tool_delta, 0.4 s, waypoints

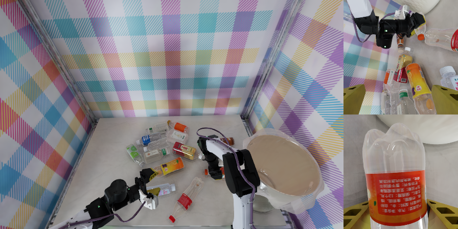R 232 861 382, 40 90 -19, -13 -15 -98, 52. L -89 694 270, 81 28 52, 3 86 -51, 79. Camera 888, -2 71 70, 100 3 0

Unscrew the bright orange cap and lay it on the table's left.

R511509461502498499459 L500492501496500498499
